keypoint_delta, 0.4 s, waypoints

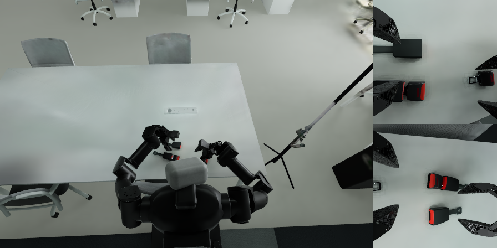R 62 1343 567, -63 77 11, 16 -1 99, 69. L -100 1344 653, 35 94 -1, -22 7 -97, 69. Camera 1428, 0 85 53, 100 0 0

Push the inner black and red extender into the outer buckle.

R582530498506499480492500491 L525531531505503506501496515
